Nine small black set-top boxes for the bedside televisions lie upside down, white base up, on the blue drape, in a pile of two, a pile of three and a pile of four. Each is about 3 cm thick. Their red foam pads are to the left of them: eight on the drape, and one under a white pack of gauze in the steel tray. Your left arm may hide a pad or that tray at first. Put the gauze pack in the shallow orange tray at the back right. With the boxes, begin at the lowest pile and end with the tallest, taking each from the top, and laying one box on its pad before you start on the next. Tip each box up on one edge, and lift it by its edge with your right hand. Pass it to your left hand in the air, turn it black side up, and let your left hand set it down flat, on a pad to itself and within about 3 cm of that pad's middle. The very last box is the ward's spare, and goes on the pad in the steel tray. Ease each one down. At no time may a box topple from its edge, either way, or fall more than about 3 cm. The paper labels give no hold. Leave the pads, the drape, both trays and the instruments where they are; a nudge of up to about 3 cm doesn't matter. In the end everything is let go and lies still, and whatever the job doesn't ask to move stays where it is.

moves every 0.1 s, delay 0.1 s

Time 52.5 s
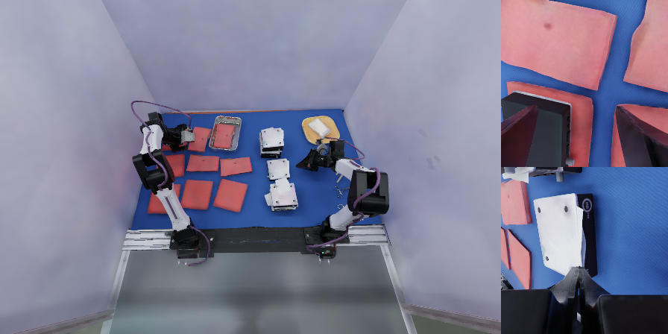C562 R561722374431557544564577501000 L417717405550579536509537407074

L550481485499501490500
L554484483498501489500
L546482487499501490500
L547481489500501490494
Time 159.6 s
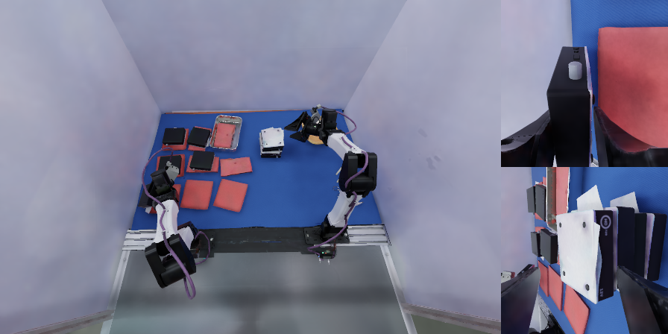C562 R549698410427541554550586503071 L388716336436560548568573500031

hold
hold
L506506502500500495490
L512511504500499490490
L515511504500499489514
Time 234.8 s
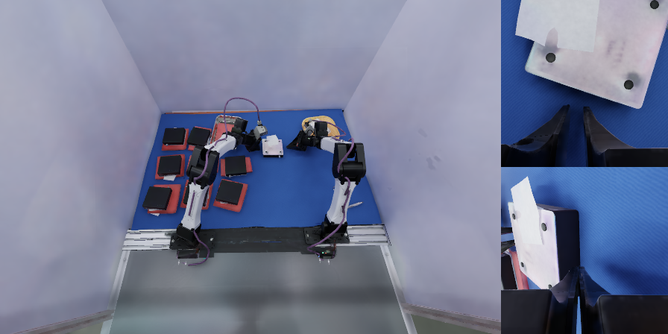C562 R554732410431557544564577500000 L515733408576560525535495406012

R489499500 L507496501502500500500
R486500500 L508495502
R485500500 L509499500
R483500499 L508499501502499501500
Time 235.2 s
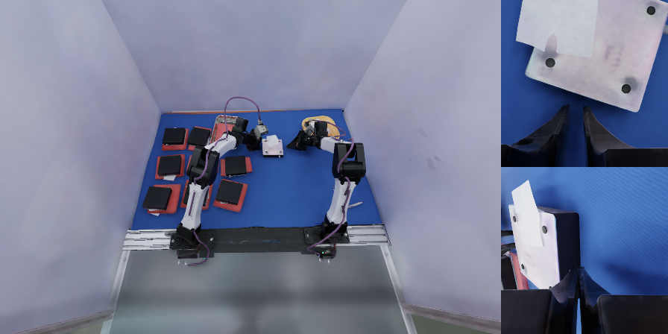C562 R553732411432557545564577500000 L517731408576559525534496406012

R483500498499500500500 L507500502503498501500
R485501498 L505502503503498502500
R487501498 L503502504503497502500
R487501499 L501502505503497502500
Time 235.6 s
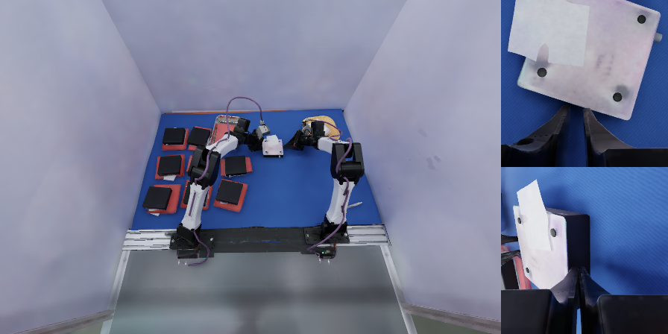C562 R550732411432557545564577500000 L519731407577559524533495406012

R489501498 L500502505503497502500
R491501498 L500501505503498501500
R491501497 L500501505503498501500
R491501497 L501501504503498501500
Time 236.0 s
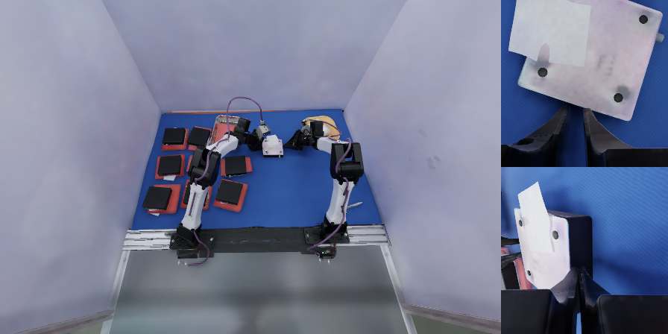C562 R549732411432558546565576499000 L519731408576560525535496406012

R491501497 L501502503
R491501497 L501502501
R491501496 L501502499
R492501496 L501502498
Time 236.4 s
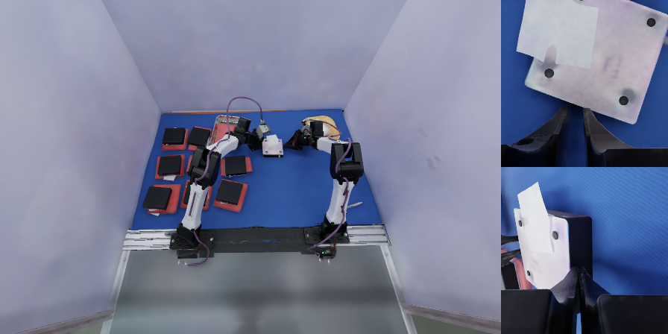C562 R549732411433558546565576499000 L519731409575560529537499407012

R492501496 L501502497
R493501496 L502501497
R493501496 L502500497
R489493495 L501500496
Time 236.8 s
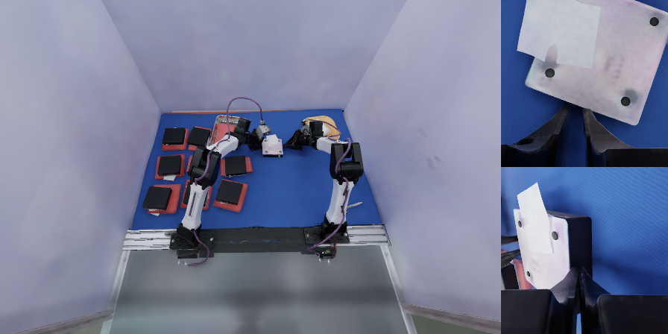C562 R549732411433558547565576499000 L518731410575560529537499407012

R485485495500498502500 L501500496
R483478494500498503514 L499500497498502499500
R482471493500498504507 L498499497498502499500
R481469492500497505515 L496500497498503499500
R480465489501496507507 L496500496498503500500
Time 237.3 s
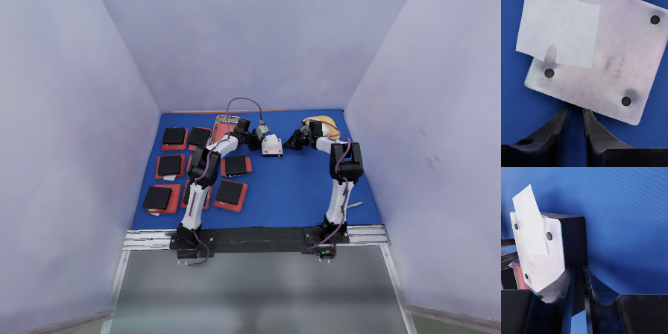C562 R549732412435559547566575496008 L518732410574560530538499407012

R481465489501495509523 L496501496498503500500
R480467488501495510516 L496501496498503500500
R478472487501494513522 L496501496498503500500
R476475487501494516512 L498501495499504500500
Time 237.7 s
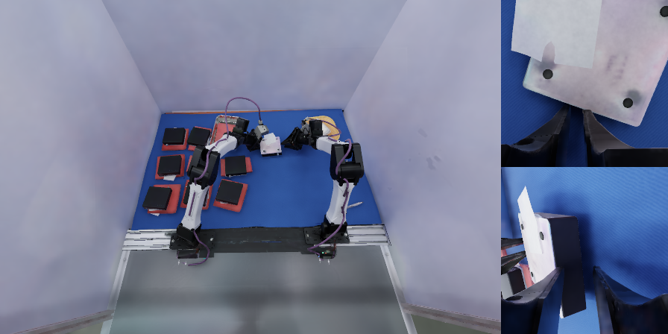C562 R548729412435558549565576495029 L516733410573561529539498408012

R472475488502493522509 L497501496499504500500
R468473488502492526500 L498501496499504500500
R466470488502491529500 L498501496499504500500
R467470489501491531500 L500500496500504500500
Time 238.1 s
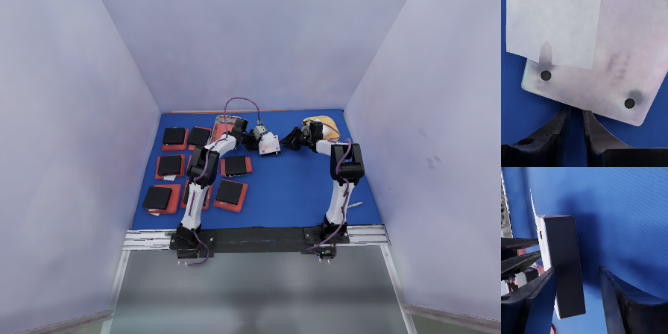C562 R545727412429548552553584495039 L513734410572563529539498408012

R471474491501491531500 L501499496500504499500
R476479491500492530500 L502498496500504498500
R486484491499492523516 L504497496500505498500
R494485491499493516516 L504496496500505498500
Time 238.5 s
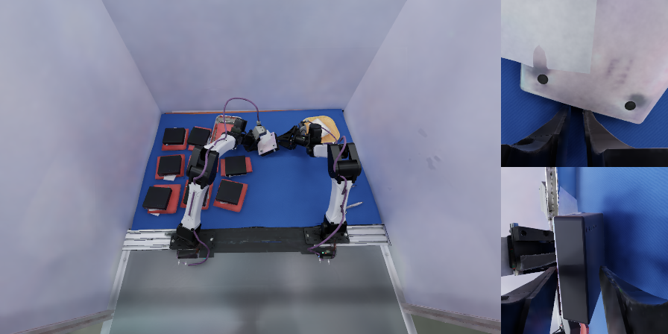C562 R538720412417525550528596498041 L512735410571564528539498408012

R499486492500494510511 L505496497500505498500
R503484495501496508520 L503496498501504498500
R506485499501498506519 L499496501501503498500
R507487500501499506514 L497497502
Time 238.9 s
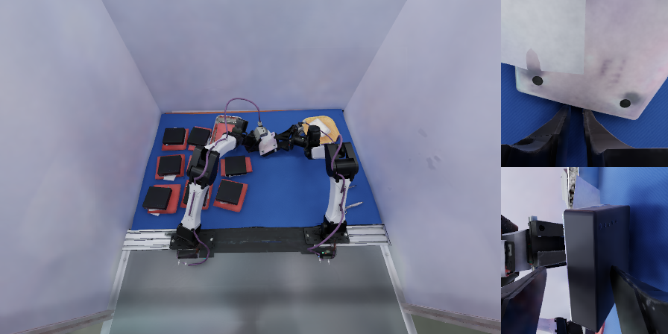C562 R535717410412516545518598498066 L514734408573563526536497407012

R508491500500500504500 L497498503
R508494500 L497498503
R508497500 L497499503
R509498501 L497499503
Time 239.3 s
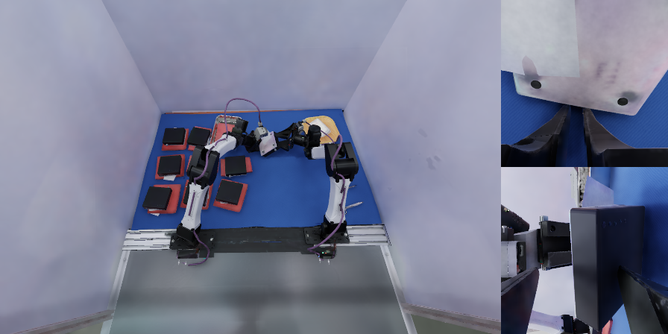C562 R534715410411513544514599499074 L515734407574562524533497406012

R509499501 L497499503
R509499501 L497499503
R507499501 L497499503
R506499500 L497499503
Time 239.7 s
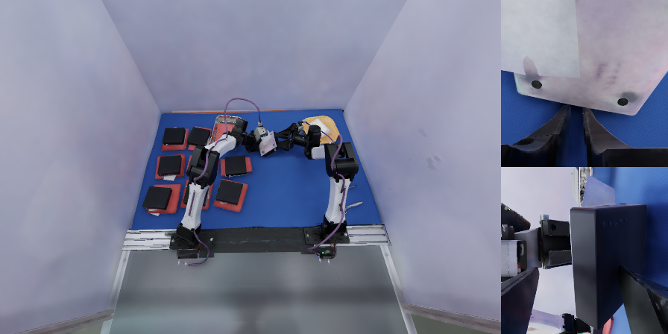C562 R534714410411513544513599499074 L515734408575562524533497406012

R506499501 L498500501
R505499502 L499502500
R503498502 L499502499
R501498501 L500502499
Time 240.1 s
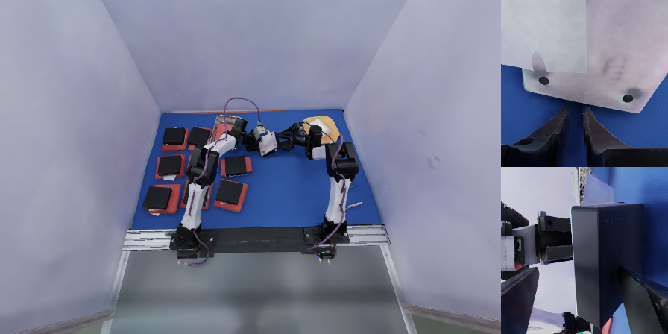C562 R536715410411513544513599498074 L514733408575562525534497406012

R499498501 L500502499
R499498501 L499502499
R499498501 L500502499
R499498501 L500502499
R500498501
R500498501
R500498501
hold
hold
hold
R500498501
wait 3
R499506500502500496500 L502499500
R499514500504500493500 L506497500500499499500
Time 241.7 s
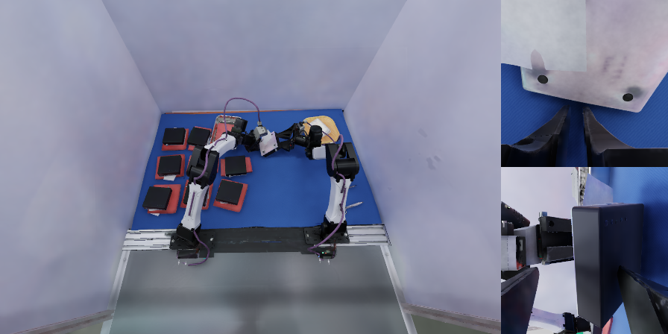C562 R536715410411513544513599498074 L514733408575562525534497406012

R498523500504501489490 L510495500
R498530500503502486490 L512494501501498498500
R499533500502502485479 L514492502502499497500
R498533499501502484485 L516490502503499497500
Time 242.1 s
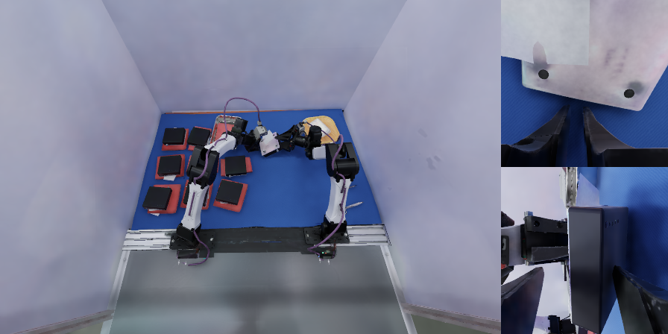C562 R537719410413518546521598503063 L515733408574562525535496406012

R499529498501502486473 L513489502503500496500
R500525498500501487483 L509488503502501495500
R502517499500501491473 L498480504500504489500
R502511498500500494484 L489471504497507483500
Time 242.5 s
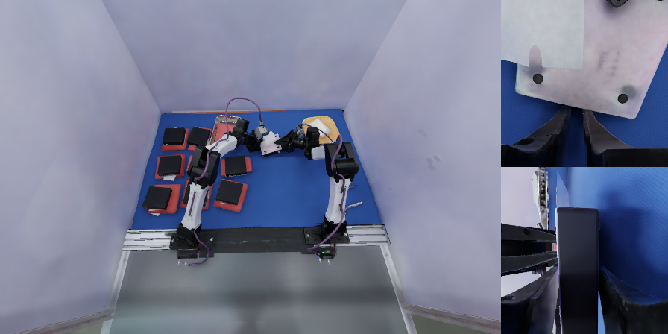C562 R537727410417528548533594503034 L517733408575561525535496406012

R502501499499499499484 L486468501498508484500
R502496499498499502485 L481468500500507487500
R500482494502497502485 L480466492502506491506
R495467489505494501490 L483462483503508493506
